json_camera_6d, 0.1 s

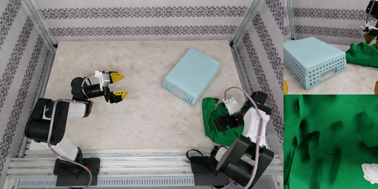R 401 126 923, -7 25 97, 94 -32 15, 92. L -81 -41 867, 98 -21 6, 21 84 -51, 77. Camera 944, -1 -50 -87
{"right": {"position": [0.401, 0.126, 0.923], "rotation": [-0.345, -0.914, 0.213, 0.936, -0.319, 0.148], "gripper": 0.092}, "left": {"position": [-0.081, -0.041, 0.867], "rotation": [-0.054, -0.508, -0.859, 0.211, 0.835, -0.508], "gripper": 0.077}}

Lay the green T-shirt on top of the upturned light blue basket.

{"right": {"position": [0.397, 0.140, 0.939], "rotation": [-0.349, -0.909, 0.228, 0.932, -0.313, 0.181], "gripper": 0.051}, "left": {"position": [-0.081, -0.041, 0.867], "rotation": [-0.054, -0.509, -0.859, 0.211, 0.835, -0.508], "gripper": 0.079}}
